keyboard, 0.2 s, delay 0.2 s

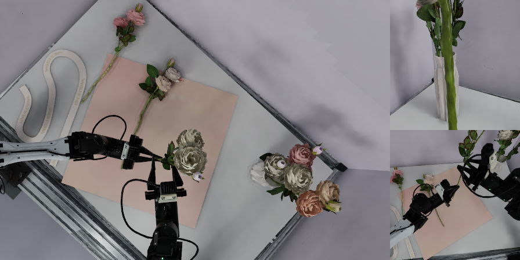R -81 913 -4, -7 -6 100, -98 -16 -8, 44. L -109 1058 2, 97 -3 -24, -23 2 -97, 4. Camera 1350, 0 100 8, 100 0 0

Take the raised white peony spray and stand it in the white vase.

R> a1 x44 L> s1 x4
